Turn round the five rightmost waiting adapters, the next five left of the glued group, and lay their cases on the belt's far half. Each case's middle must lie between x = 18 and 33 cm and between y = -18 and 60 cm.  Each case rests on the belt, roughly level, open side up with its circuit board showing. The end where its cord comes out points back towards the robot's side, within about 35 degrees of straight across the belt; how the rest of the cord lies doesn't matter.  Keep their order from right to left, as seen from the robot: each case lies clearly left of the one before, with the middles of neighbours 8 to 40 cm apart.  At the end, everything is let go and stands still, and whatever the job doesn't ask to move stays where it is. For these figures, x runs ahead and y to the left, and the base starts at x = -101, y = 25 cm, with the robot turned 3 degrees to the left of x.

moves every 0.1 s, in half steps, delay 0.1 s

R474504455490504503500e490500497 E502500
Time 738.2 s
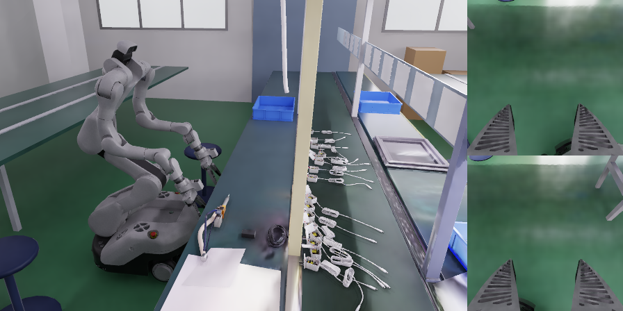C523 R462762657552585494485502401119e342659683 L474763768550586493486500401119e358660796 E500530

R401504333467518514500e460498489
R290480171433534528500e420492476
R336480264450524522500e437492481
R277418225437528528500e419484478
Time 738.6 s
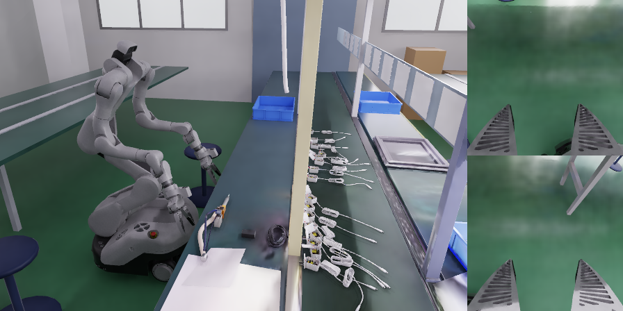C523 R435759613537584460472469409119e334658680 L474763768550586493486500401119e357660796 E500530

R338428302454520520500e440488485
R241328210423530532500e410474473
R321366309446520523500e436480484
R244236249416526535500e410464473
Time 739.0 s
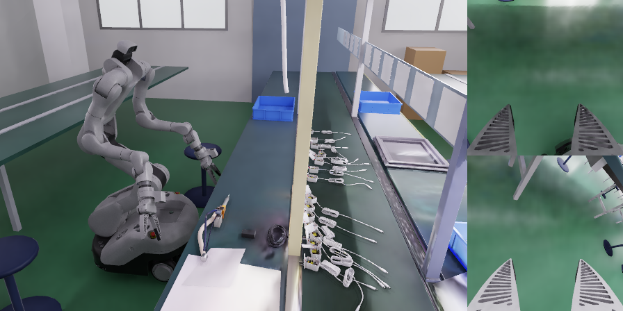C523 R397734566515563424466431436119e321655676 L474763768550586493486500401119e358660796 E500530

R327308342442518523500e438472484
R285186327417522532500e418458474
R363282400444514523500e445470483
R357204417431516529500e433458476
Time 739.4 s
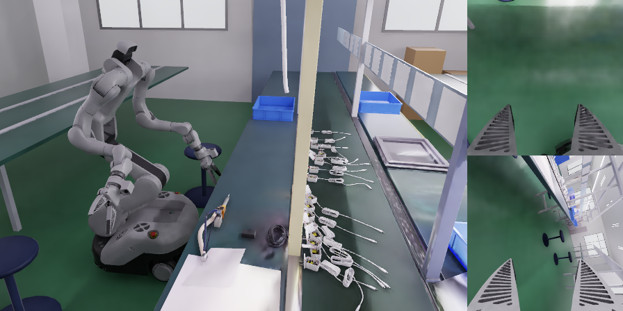C523 R361684535495522402475405480119e308649672 L474763768550586493485500401119e358660796 E500530

R414304456454510518500e458472485
R420274476448508519500e451464482
R445318493460506515500e460468487
R466384498475504511500e477480491
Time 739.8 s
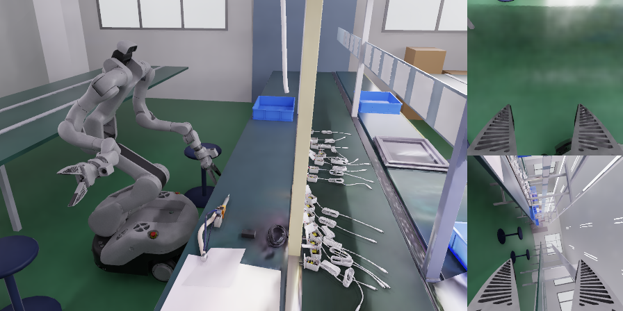C523 R344640528487485402488402516119e300644669 L474763768550586493485500401119e358660796 E500530

R492474501494500503500
R496496500
R498496500
R498496500
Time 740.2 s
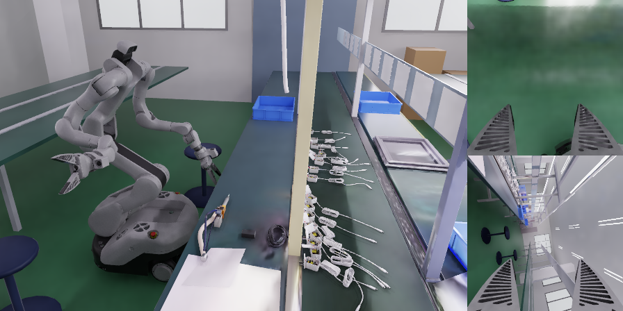C523 R343637529488483402488402518119e298642669 L474763768550586493485500401119e358660796 E500530

R498494498
R498496500
R500498500
hold
L503496522502496500500e498500500
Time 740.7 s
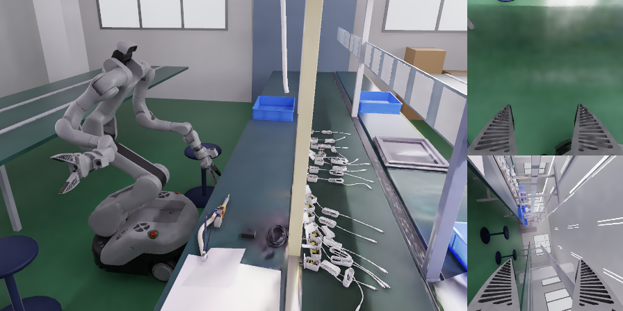C523 R343637528487483402489402519119e298642669 L474763768550586493485500401119e357660796 E500530

L510484581510484497500e490498503
L511466668522468495500e480498504
L492446745532452494500e468496504
L456420806540442495500e458494505
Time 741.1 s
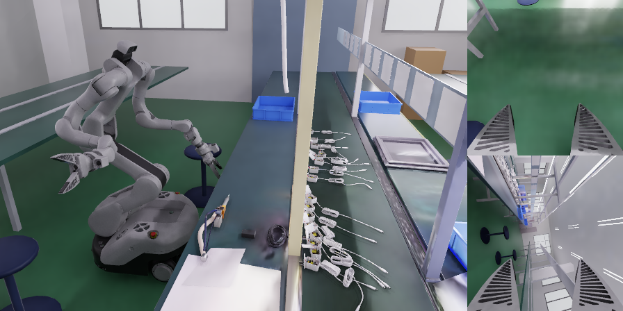C523 R343637528488483402489402519119e298642669 L476756800553583515507514401119e354659797 E500530

L402392847548432498500e450492504
L424430711530458500500e468494502
L387412710532456502500e464492501
L306354790549436504500e450488500
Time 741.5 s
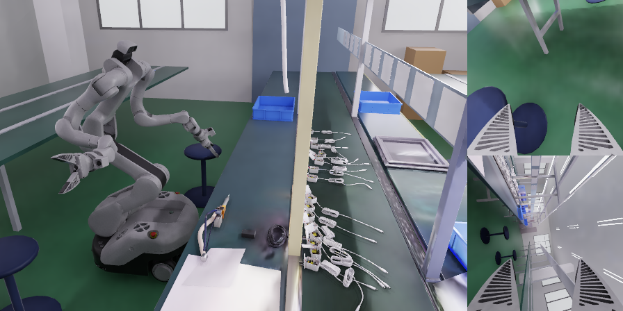C523 R343637528488483402489402519119e298642669 L453733864536570561548543423119e345658798 E500530

L352390704537454503500e462490499
L326378667535454506500e461490497
L243318701550436510500e451484496
L311364634535456508500e463488496
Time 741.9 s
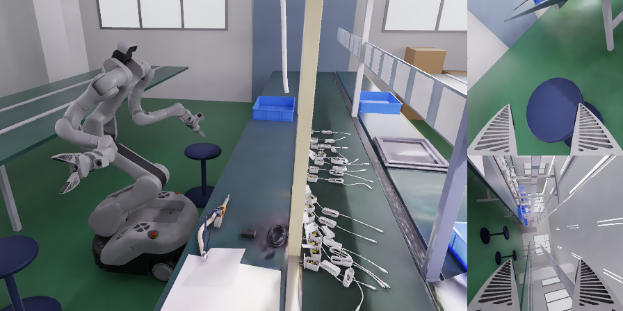C523 R343637528488483402489402519119e298642669 L416705903507550587567562459119e339656798 E500530

L321370587531462508500e467488494
L263322591542450513500e461484493
L332370557529464510500e471488497
L368396524521472509500e479490496
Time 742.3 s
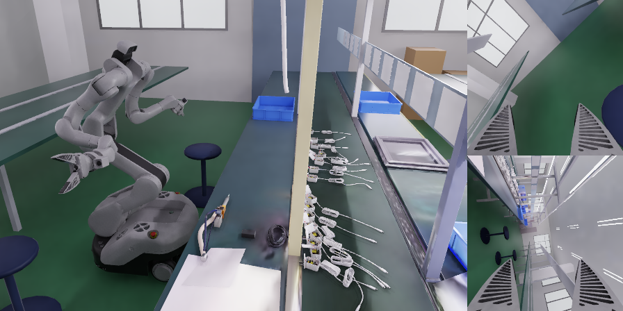C523 R343637528488483402489402519119e298642669 L380678919479529594569572493119e331653797 E500530

L361388519523470509500e477490495
L389406512521476508500e481492496
L456462501508490503500e490496497
L488492499
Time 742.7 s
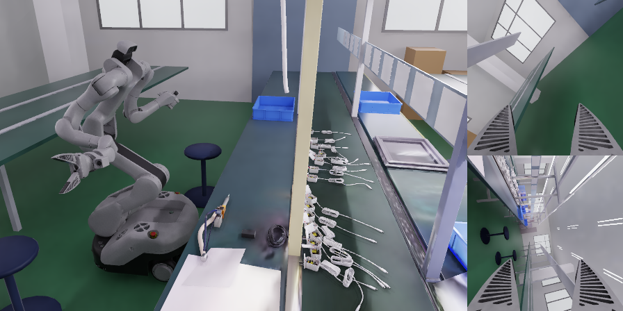C523 R343637528488483402489402519119e298642669 L360661921465516592566574512119e328652796 E500530

hold
hold
hold
L500500500e498500500
L506498503500500496500e506502499
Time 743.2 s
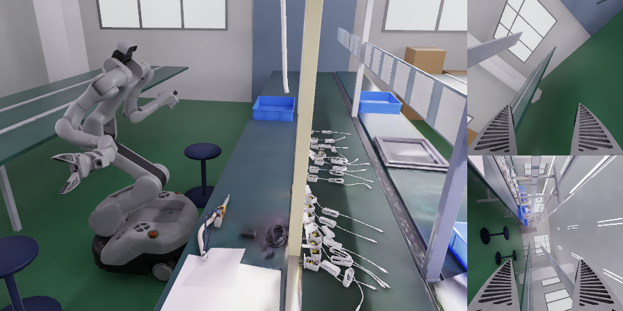C523 R343637528488483402489402519119e298642669 L360661921464516592566574512119e329652796 E500530

L517496506501500490500e516508498
L529496511504500481500e528514497
L540492515505500475500e538518495
L549492518505500471500e548520496
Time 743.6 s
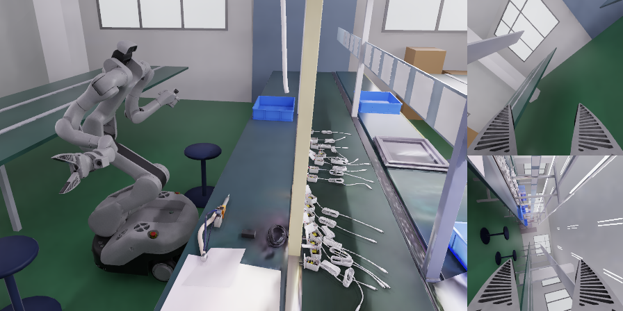C523 R343637528488483402489402519119e298642669 L365660924466518592574565515119e334654796 E500530

L557488521506500467500e560522497
L561482525510498463500e570524495
L564476526509498459500e580522494
L566470528510496452500e588520493
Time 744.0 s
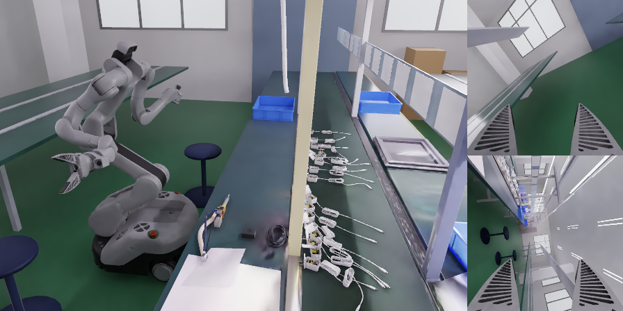C523 R343637528488483402489402519119e298642669 L374656928469521593586547519119e345658795 E500530

L564462528512494450500e598518492
L560458531512494448500e606512491
L554454532513494444500e611506488
L546448531515490442500e617498488
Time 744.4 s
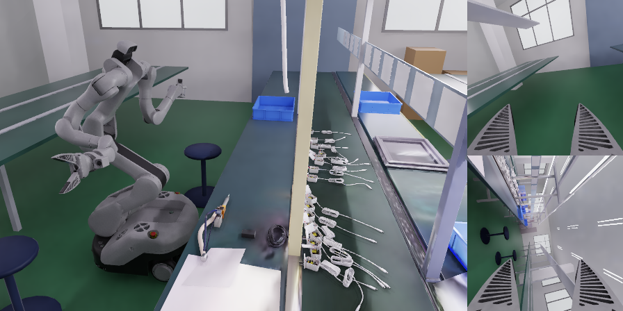C523 R343637528488483402489402519119e298642669 L383648934472523593596513526119e364660793 E500530

L538448528515488440500e624490489
L529450527515486440500e628480488
L519454524515484438500e632470488
L511460521515482438500e633458488
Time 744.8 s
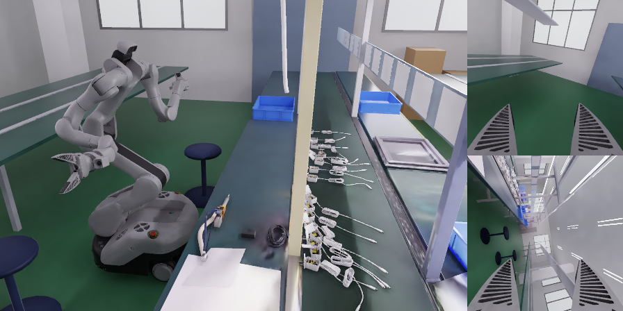C523 R343637528488483402489402519119e298642669 L387639939472525593590472535119e387656791 E500530

L500466516513480438500e633446488
L493478511511476438500e632432488
L486490504511474438500e627420486
L483504494509472439500e621408485
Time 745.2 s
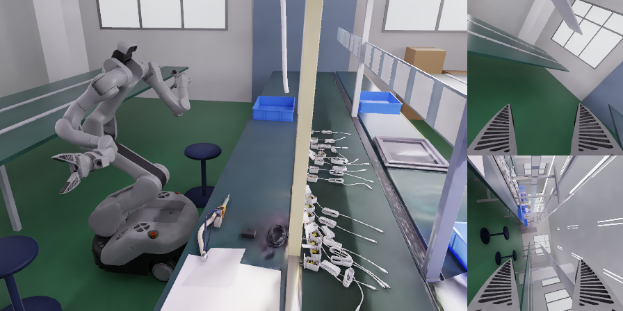C523 R343637528488483402489402519119e298642669 L383635942467530590564437544119e411645788 E500530

L484518484505470439500e613396486
L487532475503468441500e605386487
L494546465499468444500e595376486
L504556453495468446500e585366486
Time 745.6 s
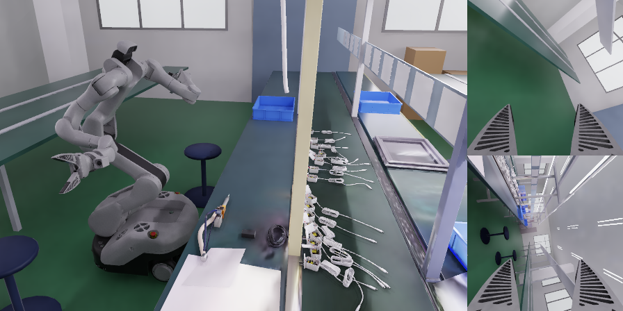C523 R343637528488483402489402519119e298642669 L378643935462544581520418554119e433621785 E500530

L515564444494468448500e573358487
L530572434490468451500e559354489
L547574422486468453500e545350490
L562570412484470456500e531346492
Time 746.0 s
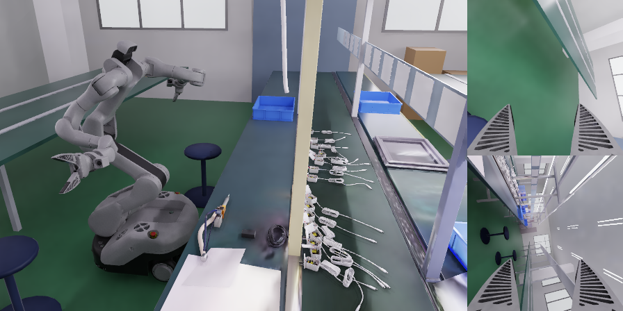C523 R343637528488483402489402519119e298642669 L381657923461560570486421560119e442598783 E500530

L575564404481474458500e517346492
L588556399479476460500e503350496
L598546393477480462500e490352497
L607534390476482465500e478356499
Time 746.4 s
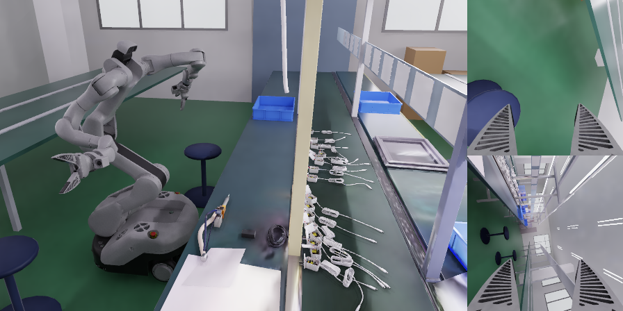C523 R343637528488483402489402519119e298642669 L396670902468579553458438566119e444570781 E500530

L611518388474484467500e468364500
L613504387474488469500e458370501
L611490390476492471500e450378500
L610478392477494475500e444388501
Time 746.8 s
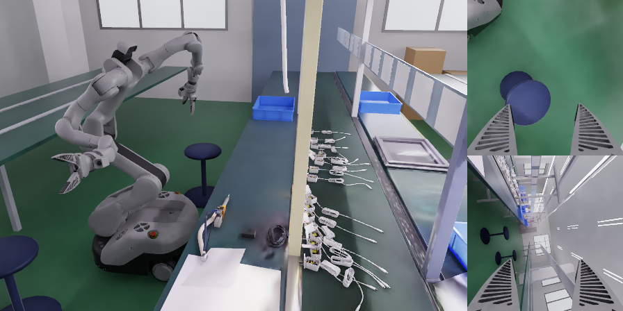C523 R343637528488483402489402519119e298642669 L417673879482592536442461571119e437545781 E500530

L604468395477496477500e440398501
L597458402479498476500e438408504
L586452409479500478500e436418504
L576448416482502482500e438428504
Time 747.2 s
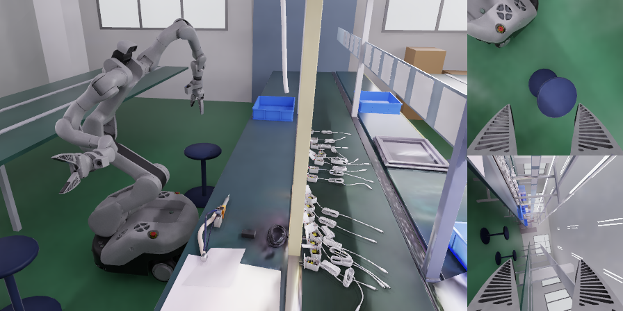C523 R343637528488483402489402519119e298642669 L435667859495598521437481575119e427528781 E500530

L565448426484504486500e440438503
L557448435486504486500e444446503
L548452444488504487500e448454502
L537458453491504489500e456464501
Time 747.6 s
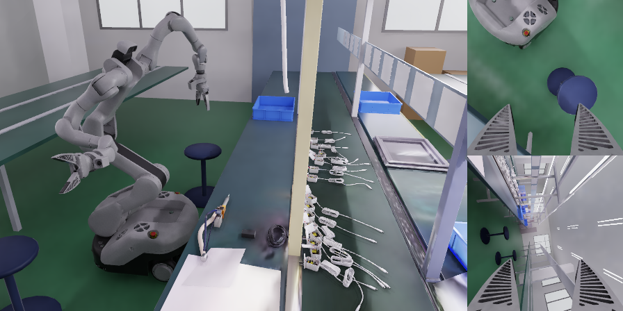C523 R343637528488483402489402519119e298642669 L447657844505599510438495578119e416517782 E500530

L528464464493502493500e464472500
L519472474495502495500e472480501
L512482484e482486500
L503492494e490494499
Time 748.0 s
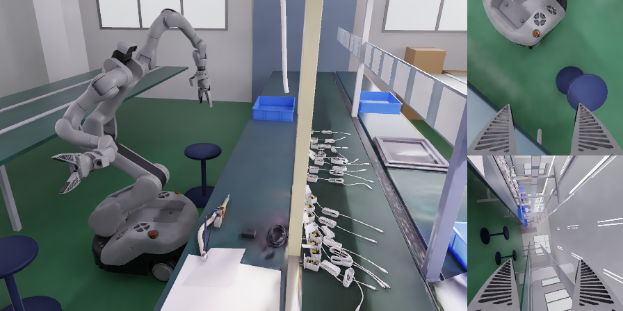C523 R343637528488483402489402519119e298642669 L451653839509599507439499579119e411513782 E500530

hold
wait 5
B505500496
B510499491
B515499487
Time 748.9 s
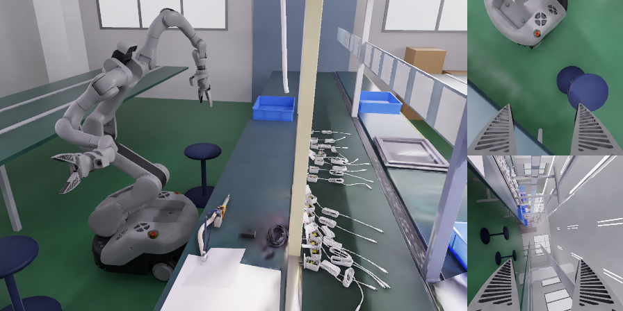C523 R343637528488483402489402519119e299642669 L451652839509599507439500579119e412512781 E500530

B519499486
B521499485
B521498485
B522498485
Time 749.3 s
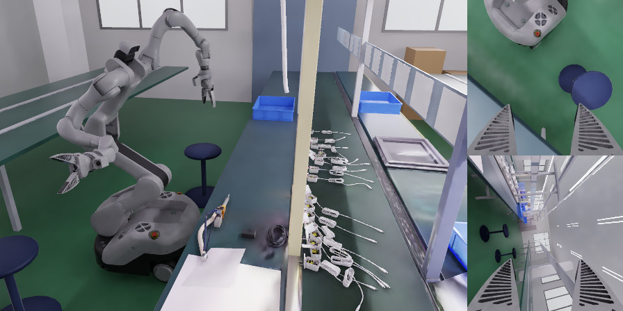C523 R342637528485483403489402519119e301642670 L458652835509599507441500581119e417512779 E500530

B522498484
B522498484
B522497484
B522497484
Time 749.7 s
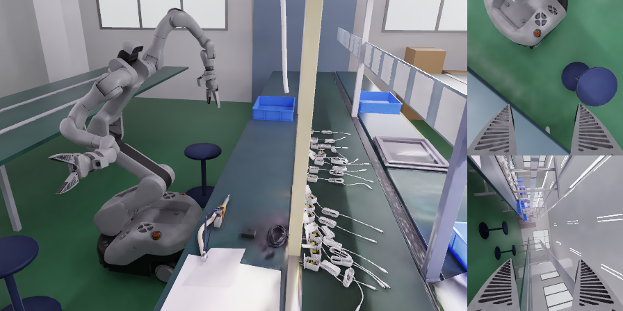C523 R340637528482483403490402519119e304642671 L467652831509599506444500583119e423512777 E500530

B522497485
B522497485
B522498485
B522498485
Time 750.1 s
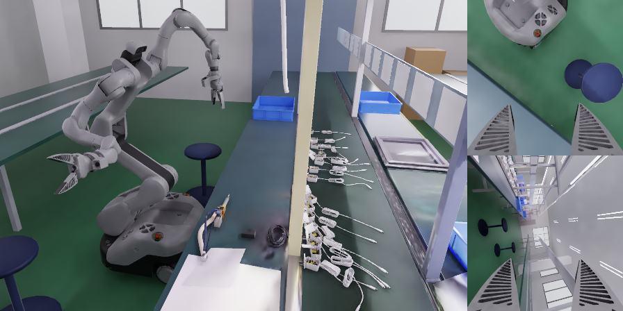C523 R339637528479483404491402520119e307642671 L474652827509599506447500585119e430512774 E500530

B522498485
B522497485
B522497485
B522497484
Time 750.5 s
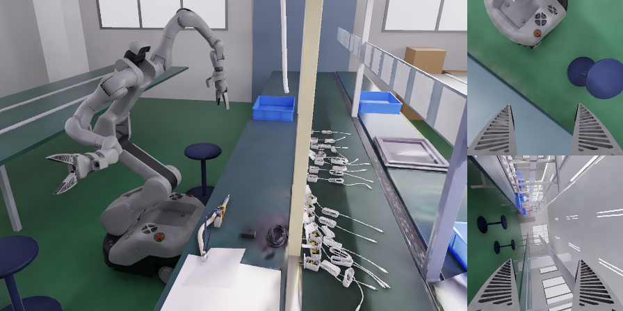C523 R338637527476483405491402520119e310642672 L482652822509599506449500586119e436512771 E500530

B522497484
B522498484
B522498485
B522498485
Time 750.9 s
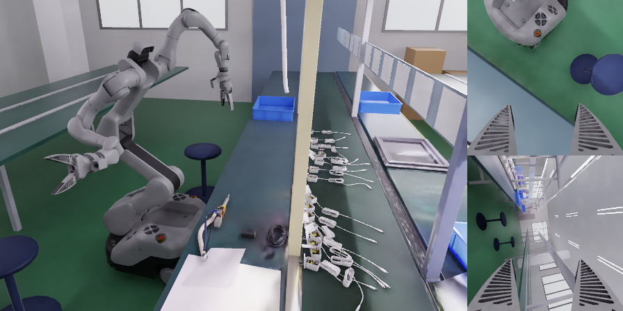C523 R336637527473483405492402520119e314642672 L490652817510599506452500588119e442512767 E500530

B522497485
B522497485
B522497485
B522497484
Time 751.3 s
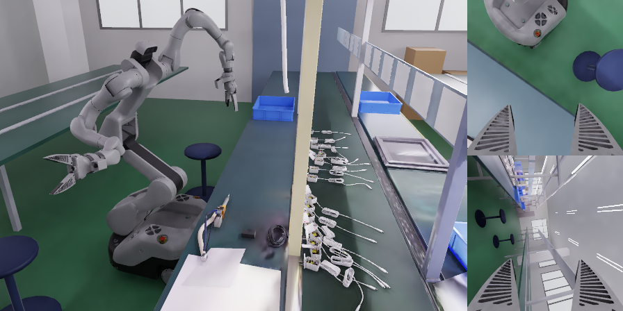C523 R335637527470483406492402521119e317642673 L498652812510599505455500589119e448512764 E500530

B522498484
B522498484
B522498485
B522498485
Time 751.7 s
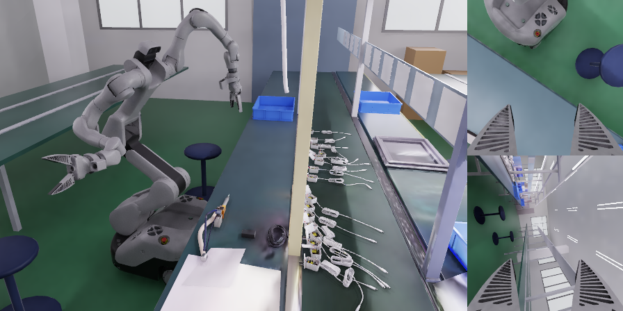C523 R334637527467483407493402521119e320642673 L505652807510599505457500590119e454512760 E500530

B522498485
B522497485
B522497485
B522497485
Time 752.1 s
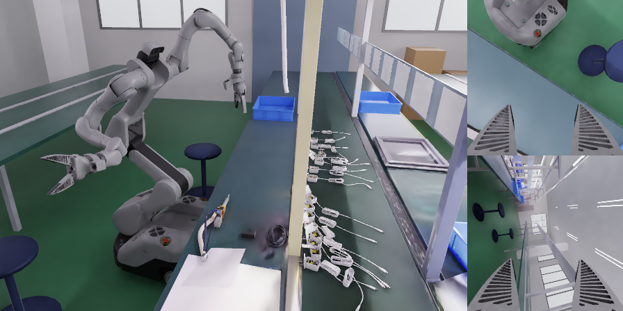C523 R333637527464483408494402521119e323642673 L512652802510599505460500592119e460512756 E500530

B522498484
B522498484
B522498484
B522498485
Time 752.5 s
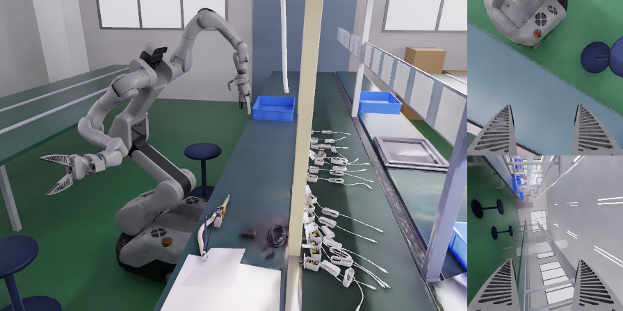C523 R331637527462483409494402521119e326642674 L519652796510599504463500593119e465512752 E500530

B522498485
B522498485
B523498485
B523497484
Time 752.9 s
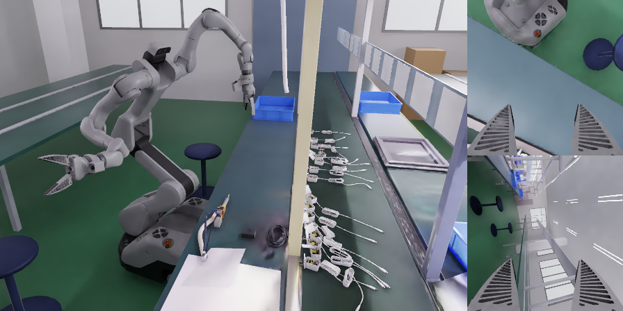C523 R330637526459483411495402521119e330642674 L527652789510599504466500594119e472512747 E500530

B523497484
B523497484
B522498485
B522498485
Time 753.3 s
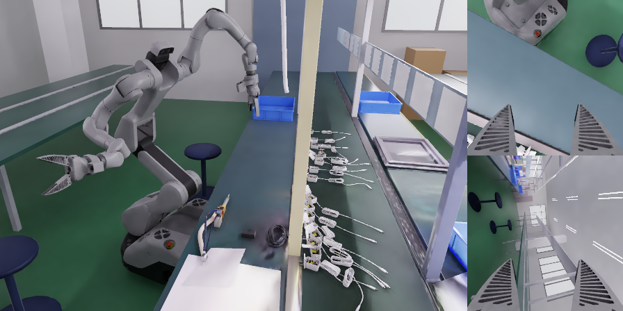C523 R329637526456483412496402521119e333642673 L533652783510599504469500595119e477512743 E500530

B522498485
B522498485
B522498485
B522498484
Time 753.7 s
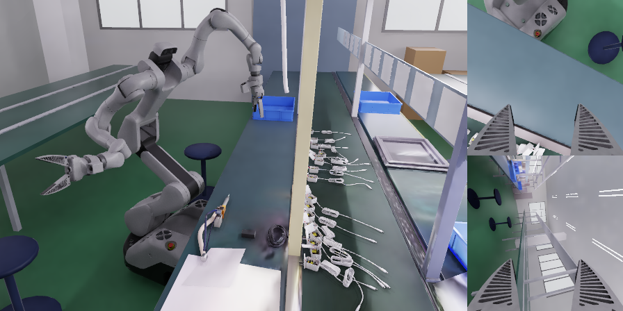C523 R328637526453483413496402522119e336642673 L539652777510599503472500596119e482512738 E500530

B522498484
B522498485
B523498485
B523498485
